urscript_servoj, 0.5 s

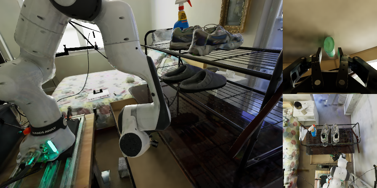R joints -12 38 -10 -138 91 126 23, 404 -12 -96, 30 68 -66, -79 57 22, 43. Camera 280 -556 444, 20 88 -44, 96 -26 -9
servoj([-0.2022, 0.6669, -0.1803, -2.4041, 1.5936, 2.2028, 0.4024])
rq_move(132)

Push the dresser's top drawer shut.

servoj([-0.2023, 0.6239, -0.1936, -2.4337, 1.5648, 2.2003, 0.4242])
rq_move(133)
